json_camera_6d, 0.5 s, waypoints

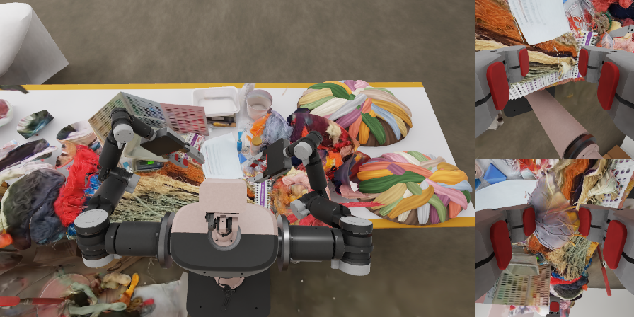R 68 69 1381, -53 35 77, -4 90 -44, 56. L -201 17 1291, 49 40 77, 87 -21 -45, 75. Camera 1473, 1 -46 -89
{"right": {"position": [0.068, 0.069, 1.381], "rotation": [0.846, 0.266, 0.463, -0.042, 0.898, -0.438], "gripper": 0.056}, "left": {"position": [-0.201, 0.017, 1.291], "rotation": [0.018, -0.893, 0.451, 0.871, -0.208, -0.446], "gripper": 0.075}}

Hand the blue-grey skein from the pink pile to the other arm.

{"right": {"position": [0.039, 0.056, 1.378], "rotation": [0.796, 0.295, 0.529, -0.034, 0.894, -0.448], "gripper": 0.055}, "left": {"position": [-0.169, 0.012, 1.296], "rotation": [0.021, -0.893, 0.449, 0.838, -0.229, -0.495], "gripper": 0.070}}
